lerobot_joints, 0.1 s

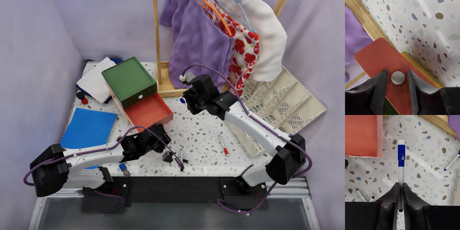R joints 39 84 75 -37 3 3, 302 -62 210, 56 41 -72, 58 -81 -1, 8. L joints -59 69 33 -7 -16 87, 235 70 116, 59 -45 -67, -40 55 -73, 34. Camera -167 11 968, 49 0 -87, 0 -100 0
{"right_j1.pos": 39.3, "right_j2.pos": 83.6, "right_j3.pos": 75.1, "right_j4.pos": -37.3, "right_j5.pos": 2.8, "right_j6.pos": 2.9, "right_grip.pos": 10, "left_j1.pos": -59.4, "left_j2.pos": 69.1, "left_j3.pos": 32.6, "left_j4.pos": -7.4, "left_j5.pos": -16.4, "left_j6.pos": 86.8, "left_grip.pos": 39}

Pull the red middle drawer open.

{"right_j1.pos": 39.3, "right_j2.pos": 83.6, "right_j3.pos": 75.1, "right_j4.pos": -37.3, "right_j5.pos": 2.8, "right_j6.pos": 2.9, "right_grip.pos": 0, "left_j1.pos": -59.3, "left_j2.pos": 69.2, "left_j3.pos": 32.5, "left_j4.pos": -7.1, "left_j5.pos": -17.8, "left_j6.pos": 87.1, "left_grip.pos": 42}
